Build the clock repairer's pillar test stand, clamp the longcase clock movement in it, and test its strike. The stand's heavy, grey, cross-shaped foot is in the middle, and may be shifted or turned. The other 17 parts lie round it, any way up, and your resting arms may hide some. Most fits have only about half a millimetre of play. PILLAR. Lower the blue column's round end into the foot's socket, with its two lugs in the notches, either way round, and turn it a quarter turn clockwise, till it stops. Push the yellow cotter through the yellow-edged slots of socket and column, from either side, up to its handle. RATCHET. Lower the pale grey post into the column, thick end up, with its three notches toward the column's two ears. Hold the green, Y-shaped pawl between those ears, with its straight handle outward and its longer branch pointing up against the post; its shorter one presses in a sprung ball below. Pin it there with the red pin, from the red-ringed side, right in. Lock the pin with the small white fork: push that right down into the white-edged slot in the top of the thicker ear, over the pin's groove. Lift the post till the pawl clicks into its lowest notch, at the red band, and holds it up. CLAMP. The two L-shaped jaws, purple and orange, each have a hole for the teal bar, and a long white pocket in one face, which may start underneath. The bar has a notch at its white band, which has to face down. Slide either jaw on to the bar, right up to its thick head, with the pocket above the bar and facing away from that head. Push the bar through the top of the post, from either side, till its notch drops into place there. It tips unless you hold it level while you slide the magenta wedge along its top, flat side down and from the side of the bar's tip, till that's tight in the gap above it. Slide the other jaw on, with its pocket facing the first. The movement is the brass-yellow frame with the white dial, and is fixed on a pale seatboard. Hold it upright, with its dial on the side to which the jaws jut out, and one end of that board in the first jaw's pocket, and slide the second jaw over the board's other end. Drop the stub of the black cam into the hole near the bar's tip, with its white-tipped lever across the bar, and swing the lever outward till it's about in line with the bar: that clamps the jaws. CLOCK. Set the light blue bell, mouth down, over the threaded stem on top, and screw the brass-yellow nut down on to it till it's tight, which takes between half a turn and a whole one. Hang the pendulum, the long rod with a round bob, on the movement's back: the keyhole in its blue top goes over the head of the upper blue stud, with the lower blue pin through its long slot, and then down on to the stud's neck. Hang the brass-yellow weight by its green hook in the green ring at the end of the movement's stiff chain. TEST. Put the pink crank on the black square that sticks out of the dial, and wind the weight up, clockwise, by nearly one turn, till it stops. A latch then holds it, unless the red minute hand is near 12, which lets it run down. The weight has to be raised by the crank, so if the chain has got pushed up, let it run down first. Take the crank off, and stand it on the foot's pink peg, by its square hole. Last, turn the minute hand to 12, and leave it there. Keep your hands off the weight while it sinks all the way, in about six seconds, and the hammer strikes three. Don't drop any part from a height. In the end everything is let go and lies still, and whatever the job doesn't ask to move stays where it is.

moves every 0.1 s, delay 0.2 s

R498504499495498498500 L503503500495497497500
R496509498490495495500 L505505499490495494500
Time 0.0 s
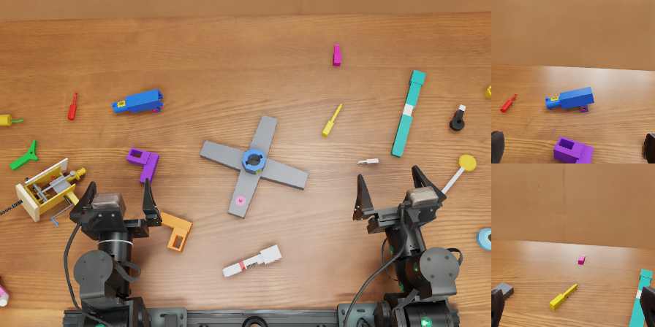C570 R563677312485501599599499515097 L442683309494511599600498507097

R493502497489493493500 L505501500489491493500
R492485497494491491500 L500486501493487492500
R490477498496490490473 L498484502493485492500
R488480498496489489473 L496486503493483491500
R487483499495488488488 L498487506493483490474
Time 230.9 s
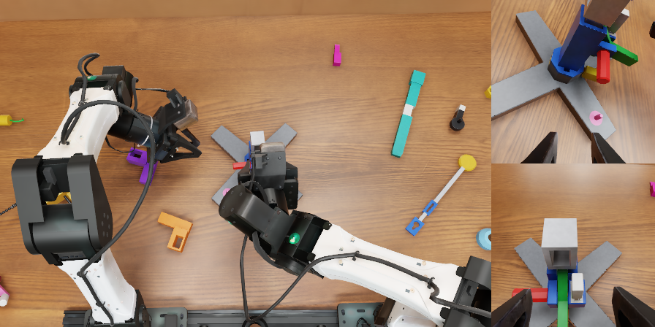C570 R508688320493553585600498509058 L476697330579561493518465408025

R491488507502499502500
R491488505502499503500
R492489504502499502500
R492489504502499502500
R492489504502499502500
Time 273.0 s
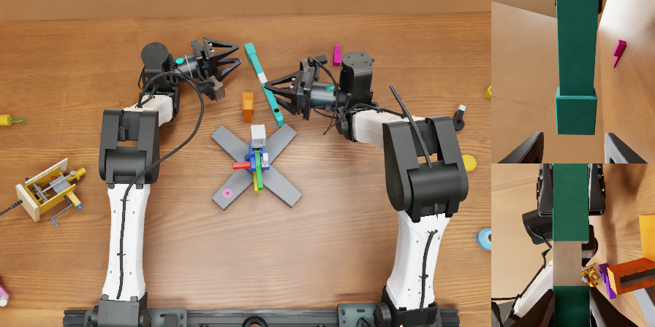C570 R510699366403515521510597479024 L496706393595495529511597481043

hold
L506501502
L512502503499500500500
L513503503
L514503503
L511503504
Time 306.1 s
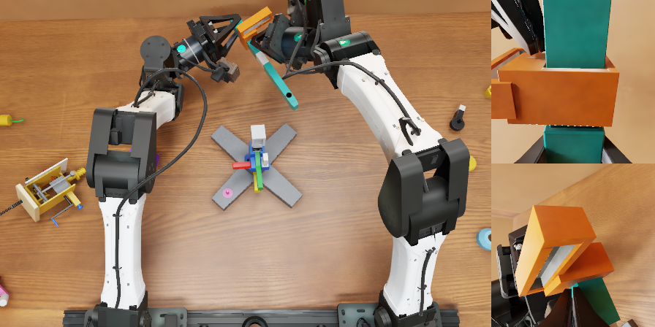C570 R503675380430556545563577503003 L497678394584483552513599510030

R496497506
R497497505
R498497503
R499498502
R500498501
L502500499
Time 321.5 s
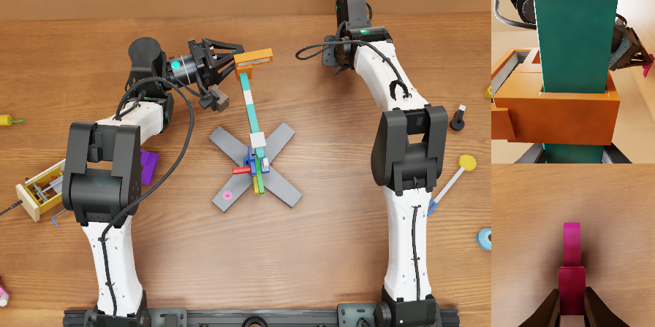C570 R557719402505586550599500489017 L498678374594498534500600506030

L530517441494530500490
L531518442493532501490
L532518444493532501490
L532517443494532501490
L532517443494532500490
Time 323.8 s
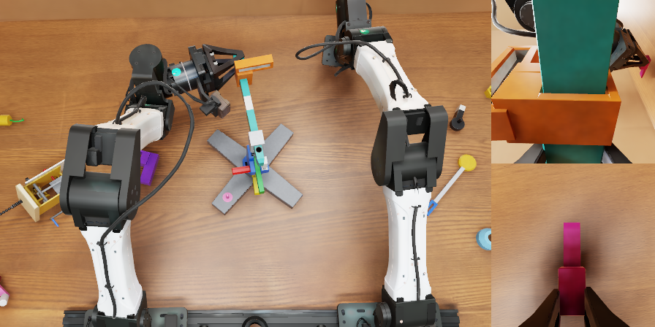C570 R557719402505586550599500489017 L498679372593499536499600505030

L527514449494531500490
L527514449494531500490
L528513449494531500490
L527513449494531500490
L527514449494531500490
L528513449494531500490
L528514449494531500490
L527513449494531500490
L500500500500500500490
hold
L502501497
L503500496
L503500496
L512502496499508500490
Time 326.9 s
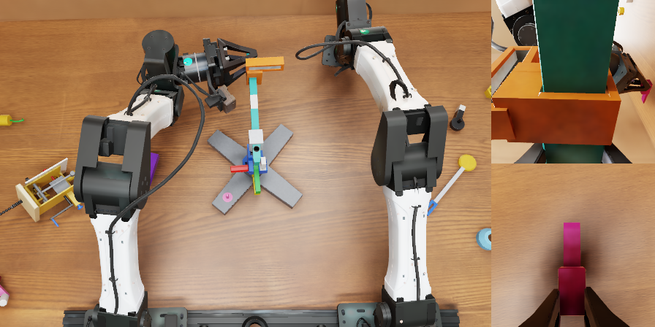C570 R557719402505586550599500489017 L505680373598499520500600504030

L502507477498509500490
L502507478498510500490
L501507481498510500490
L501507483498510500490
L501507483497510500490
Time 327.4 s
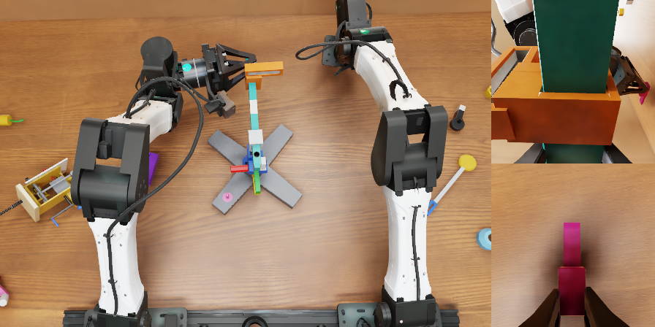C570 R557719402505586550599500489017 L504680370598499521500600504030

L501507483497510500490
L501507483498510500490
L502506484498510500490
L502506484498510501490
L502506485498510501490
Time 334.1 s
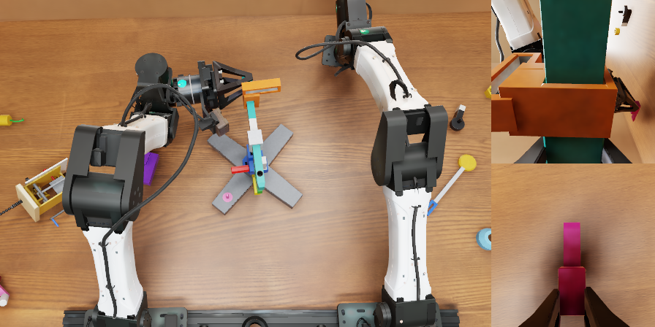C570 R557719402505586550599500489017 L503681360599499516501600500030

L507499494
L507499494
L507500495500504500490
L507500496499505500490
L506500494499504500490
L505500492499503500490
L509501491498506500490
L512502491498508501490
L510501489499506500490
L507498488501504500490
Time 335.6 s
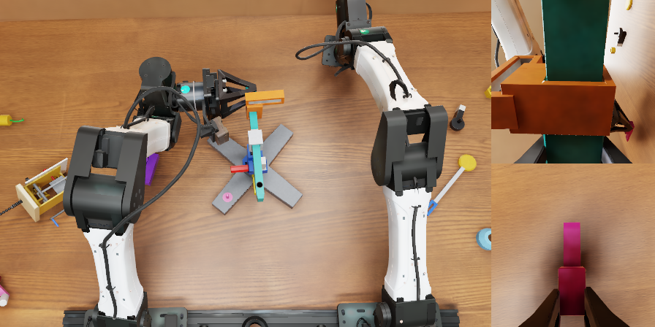C570 R557719402505586550599500489017 L505683354600499508501600497030

L503496499503497500490
L504496499503498500490
L504496499
L504496499
L504496499
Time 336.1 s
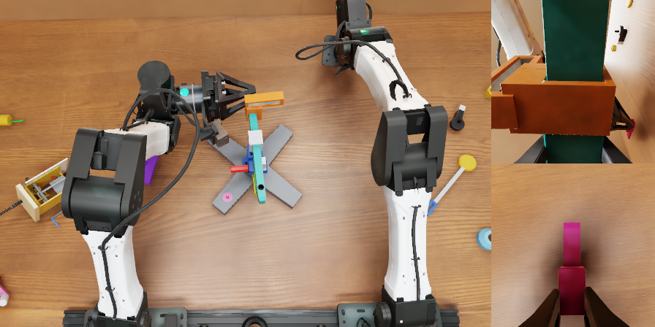C570 R557719402505586550599500489017 L504682354600499510501600498030

L504496499
L504496499
L504496499
L504496499
L504496499
L504496499
L504496499
L502497498
L499497498502500500490
L501497499503502501490
L504497500504503501490
L507495501506506500490
L509493502508508500490
L503494504507503500490
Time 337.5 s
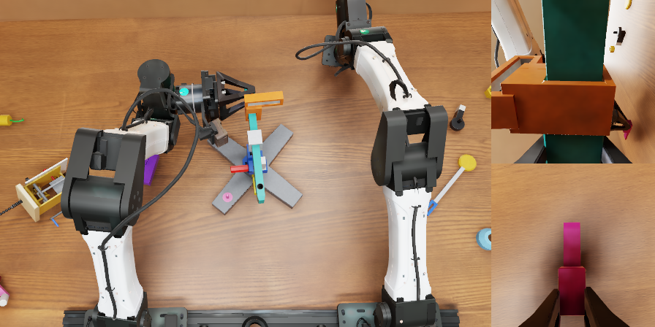C570 R557719402505586550599500489017 L504683354600500509501600497030

L496496505506497500490
L495497505505496500490
L495498506504495500490
L496499507503495500490
L500500506503498500490
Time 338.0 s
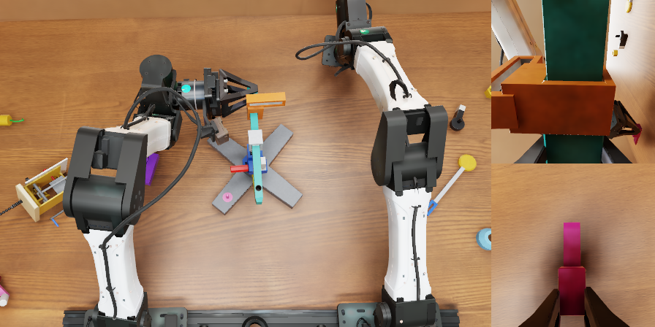C570 R557719402505586550599500489017 L505681354600499505501600502030

L503501506502500500490
L505501505502503500490
L504501506502503500490
L500501507502500500490
L497501507503496500490
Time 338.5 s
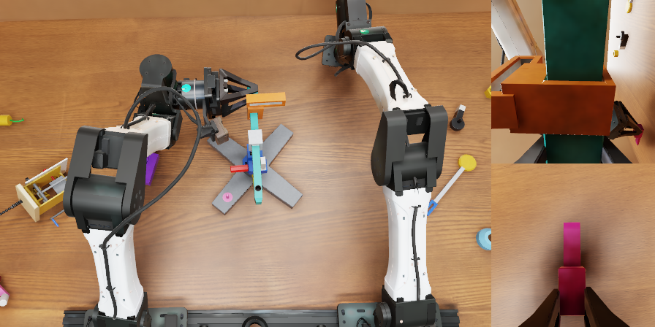C570 R557719402505586550599500489017 L505681354600499505501600503030

L496501508503495500490
L496501507503495500490
L497501507502496500490
L498502507502496500490
L498502507502496500490
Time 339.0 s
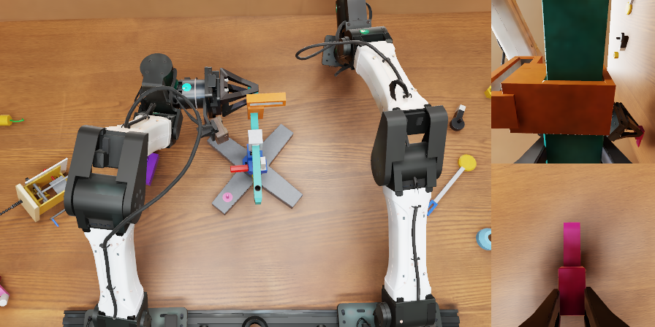C570 R557719402505586550599500489017 L506681354600499503501600503030

L498502507502496500490
L498502506501496500490
L498502506501496500490
L498502506501496500490
L498502506501496500490
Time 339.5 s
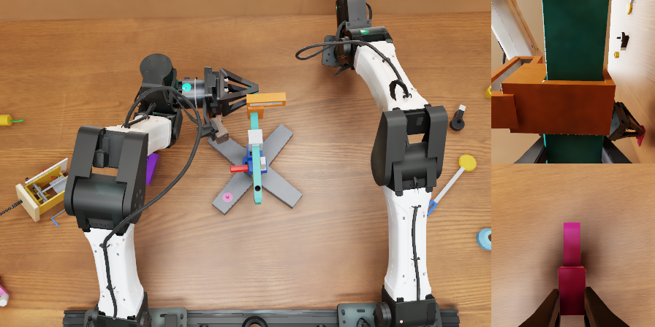C570 R557719402505586550599500489017 L506681354600499503501600504030

L498502506500496500490
L499502506500496501490
L499503506500497501490
L499501506502497500490
L499500505503497500490
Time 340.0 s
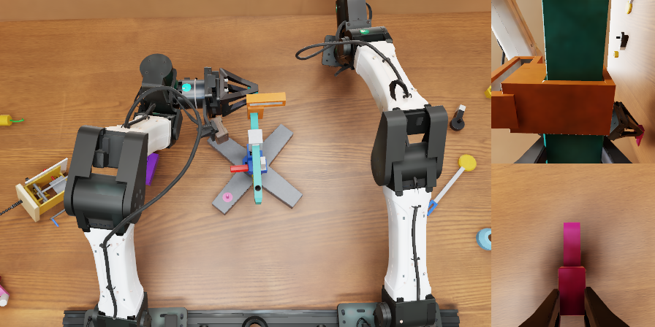C570 R557719402505586550599500489017 L505681354600499504501600503030

L499501505502497500490
L499501505
L499501505
L499501505498497500490
L500501505498497500490
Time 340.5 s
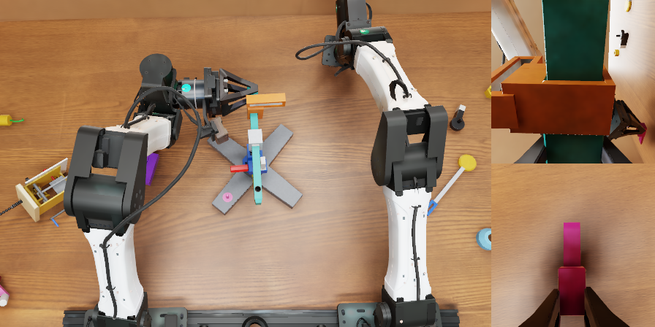C570 R557719402505586550599500489017 L505681354600499504501600507030

L500501505498498500490
L500501504498498500490
L500500504
L500500504
L500500503
L500500502
hold
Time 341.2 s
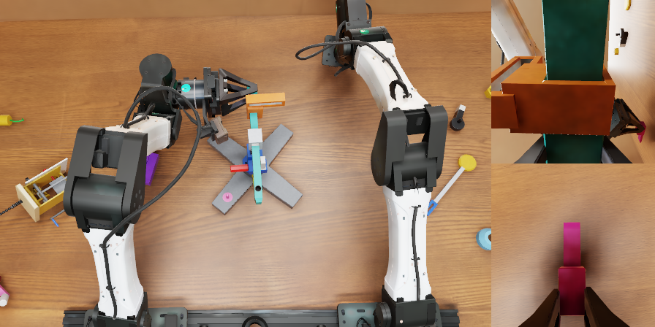C570 R557719402505586550599500489017 L505681354600499505501600506030

hold
hold
hold
hold
hold
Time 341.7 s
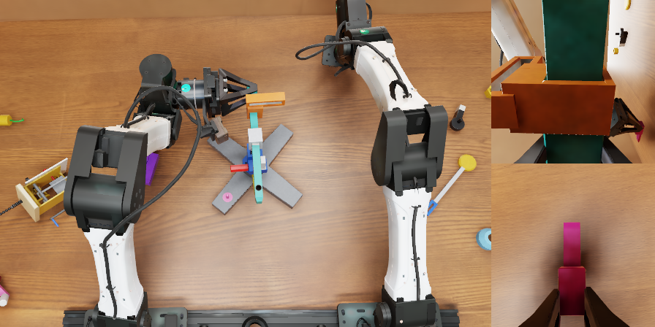C570 R557719402505586550599500489017 L505682354600499505501600505030

L501498501
L501498501
L501501499498500500490
L501503498496500500490
L501505497496500499490
L501504497496500499490
L501504496496501500490
L501504496496501500490
L501502496
L501501496
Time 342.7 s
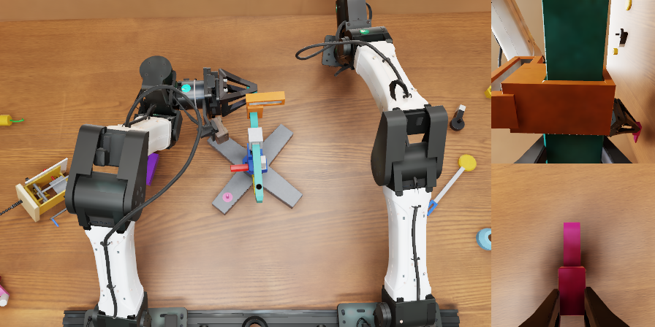C570 R557719402505586550599500489017 L505682355600499506501600503030

L501501496
L501501496
L501501496
L501501497
hold
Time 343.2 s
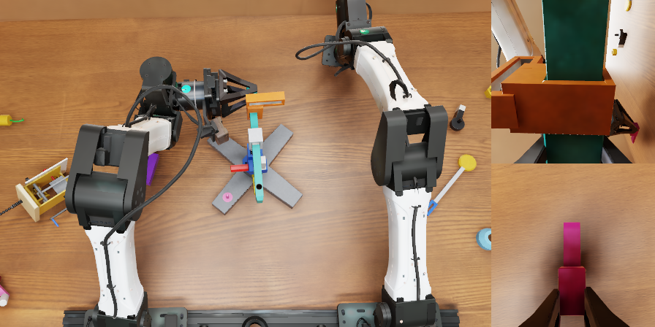C570 R557719402505586550599500489017 L505683354600499506501600501030

hold
hold
R494487485500499500490
R488473470500498500490
R484457456
R478436457506497501490
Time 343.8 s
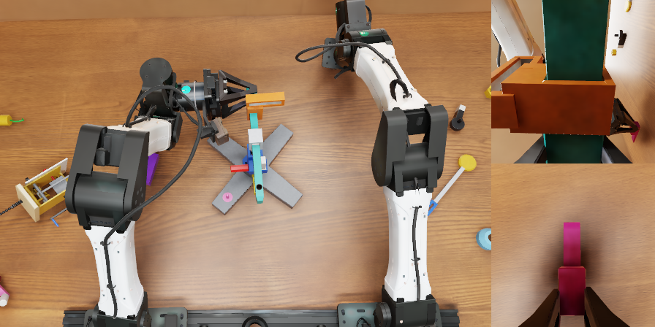C570 R557721398506588547599499489017 L505683354600499506501600500030

R477437461508497501490
R482450464506498501490
R487466465503499500490
R493480475
R492479474
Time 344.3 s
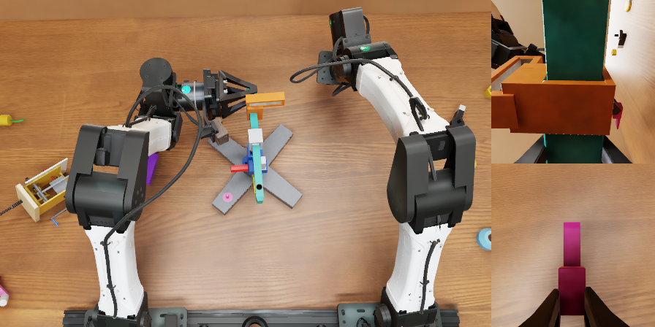C570 R549704380502587549600501494017 L505683354600499506501600500030

R490476469502500498490
R488471463
R491474473503500499490
R492476473503501499490
R492480468
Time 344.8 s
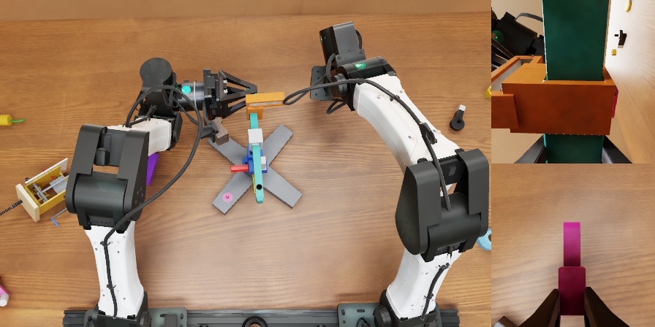C570 R544698368501587549600501496017 L505683354600499506501600500030

R489479461501500498490
R492480472
R493480473
R492483468
R488482461501500498490
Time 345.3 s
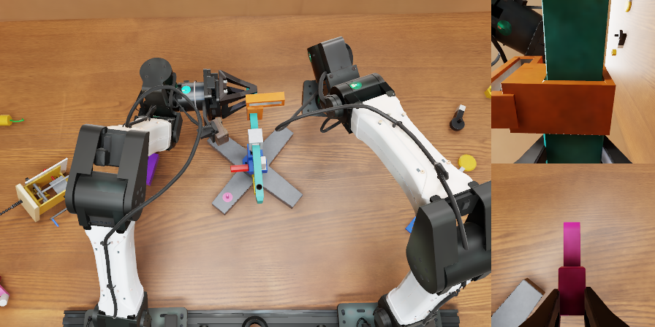C570 R539692357500587550600502498017 L505683354600499506501600500030

R492482472
R493482473503501499490
R493485468
R488485461
R493485473
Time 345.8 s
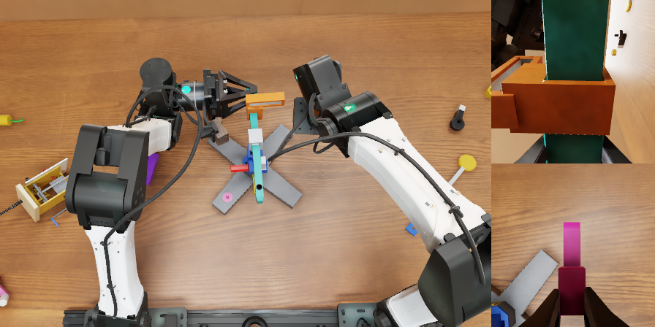C570 R533687345499587550600501500017 L505683354600499506501600500030

R493486474503502499490
R492488470
R487487462501501499490
R493487474
R493488475503502500490
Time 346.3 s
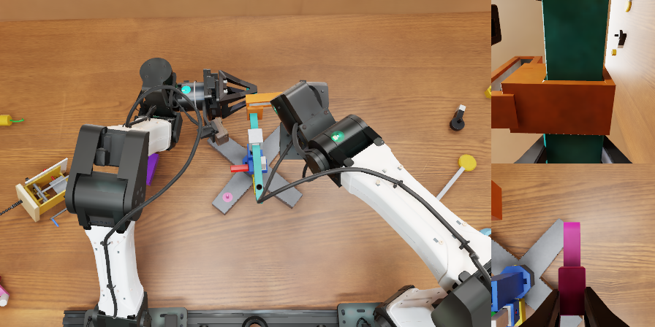C570 R526683331498587549600501503017 L505683354600499506501600500030

R491489471503502498490
R485489464502501498490
R493489478503502499490
R492488481504503500490
R488486479504502500490
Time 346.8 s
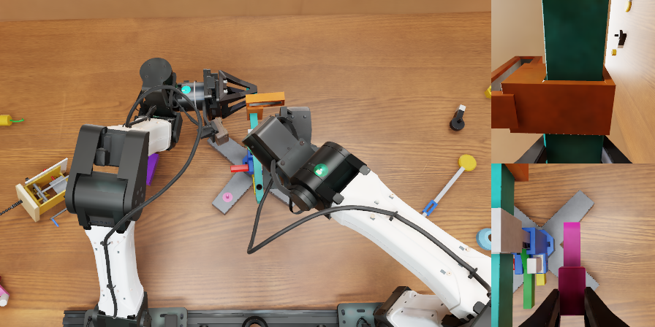C570 R518680318497588548600500506017 L505683354600499506501600500030

R489486483504502501490
R487484488505502502490
R487483490506502502490
R488485492505501501490
R488489498505501501490
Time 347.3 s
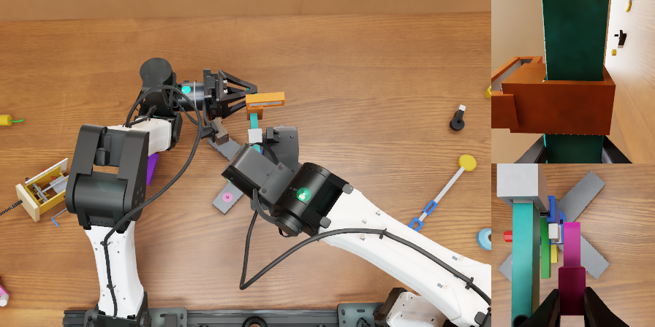C570 R513680309498588547600499507017 L505683354600499506501600500030

R487492503505501501490
R486496504504501500490
R487496505504500500490
R487495507503500501490
R488495509
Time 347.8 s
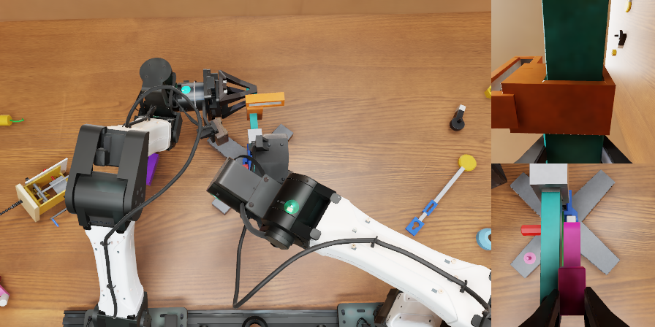C570 R509679307497587550600499507017 L505683354600499506501600500030

R488495511
R488495512
R488496513501499503490
R487496511501498503490
R488496508501498503490
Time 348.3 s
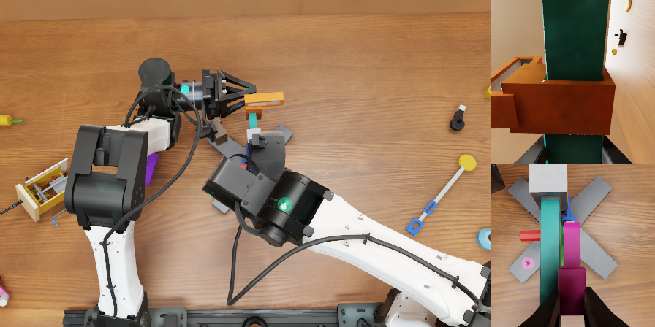C570 R509679308500586551600497506017 L505683354600499506501600501030

R488495507501498503490
R488496507501499503490
R488496506501499504490
R488495506501499504490
R488496505501499504490
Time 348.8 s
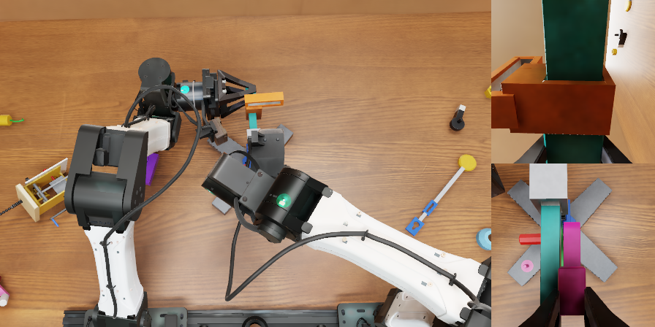C570 R509679309500586551600496507017 L505683354600499506501600501030

R489496503501499504490
R490496502500499504490
R491496502500499504490
R491496502501499504490
R490496501500499504490
R491496501500499504490
R491496501500499504490
R491496501500499504490
R491496501500499504490
R491496501500499504490
R491496501500499504490
R493498500500499502490
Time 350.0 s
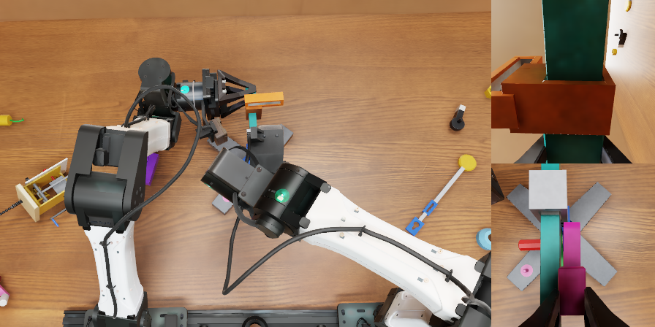C570 R509679311501586551600496506017 L505683354600499506501600501030

R496500500500499501490
R494499500
R492498500
R490497501500498502490
R488497500500498503490
R489497499500498504490
R489497499500498504490
R489497499500498504490
R489497499500498504490
R489497499500498504490
R489497499500498504490
R489497499500498504490
R489497499500498504490
R489497499500498504490
R489497499500498504490
R489497499499498504490
R489497499500498504490
R489497499500498504490
R492498499500499503490
R495499499500499502490
R496499499
R494499499
R492498499499499503490
R490497499499498504490
R488497499499498504490
R488497499499498504490
R488497499499498504490
R489497498499498504490
R489497498499498504490
R488497498499498504490
R489497498499498504490
R489497498499498504490
R489497498499498504490
R489497498499498504490
R488497498499498504490
R489497498499498504490
R489497498499498504490
R489497498499498504490
R492498498499499503490
R495499499500499502490
R494499499
R493499498
R491498498
R490498498499499503490
R488497498499499504490
R487497497498499504490
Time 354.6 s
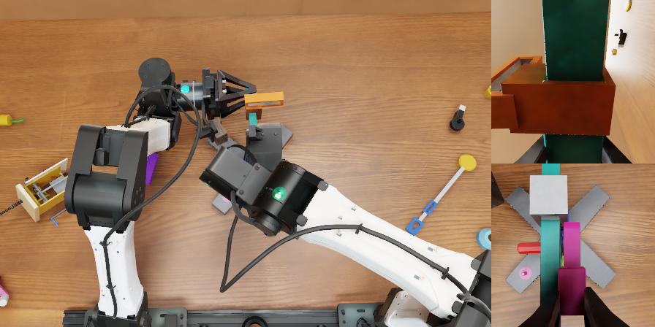C570 R508679312502585552600494506017 L505683354600499506501600501030

R485497496498498505490
R486497497499498505490
R486497496499498505490
R486497496499498505490
R486497497499498505490
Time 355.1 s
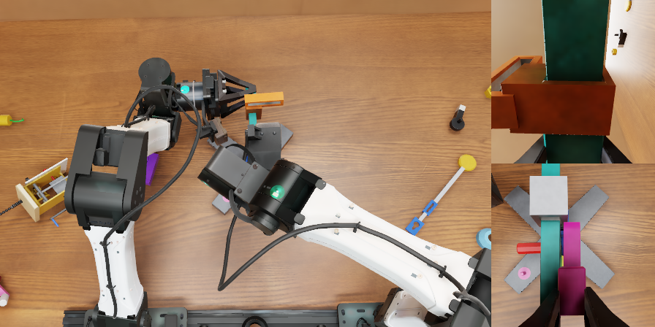C570 R508679312503585552600493506017 L505683354600499506501600501030

R486497496499498505490
R486497496499498505490
R486497496499498505490
R486497496499498505490
R486497496499498505490
R486497496499498505490
R486497496499498505490
R486497496499498505490
R486497496499498505490
R490498499499499504490
R493499500499499503490
R495500502500500502490
R495500501
R494499502
R492499503499500503490
R490498504499500504490
R489498504499499504490
R487497504499499505490
R485497504499499506490
R485497504499499506490
R486497503500499506490
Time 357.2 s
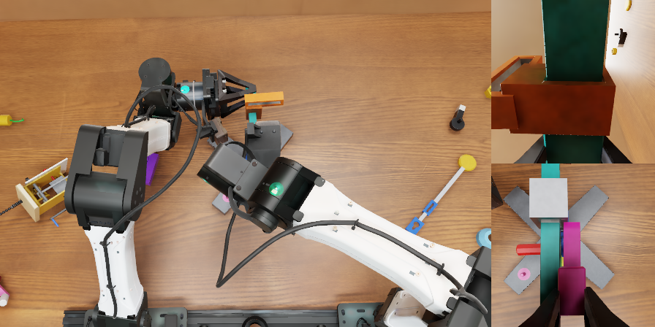C570 R508679313503586551600493506017 L505683354600499507501600501030

R486497503500499506490
R487497503500499505490
R487497503500499505490
R487497503500499506490
R487497503500499506490
R487497503500499505490
R487497503500499505490
R487497503500499506490
R487497503500499506490
R487497503500499505490
R486497503500499505490
R491499501500499503490
R496500500500499501490
R495500500
R494499500
R493499501500499502490
R492499501
R491498501
R490498501500499503490
R490498502500499503490
R489497502500499504490
R488497502500499504490
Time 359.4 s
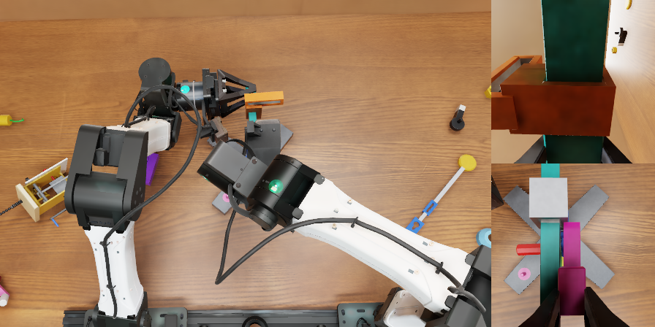C570 R508679313503586550600493506017 L505683355600499507501600501030

R487497502500499504490
R486497502500499505490
R485496502500499505490
R485496503500499505490
R484496503500499506490
R483496503500499506490
R482495502500499506490
